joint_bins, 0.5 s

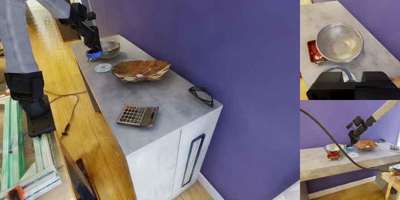R joints 48 112 68 0 7 -9, 344 339 110, 58 46 -68, 74 -64 20, 9. Camera 118 -530 433, 41 65 -64, 83 -56 -4

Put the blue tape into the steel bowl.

128 130 128 129 128 128 0
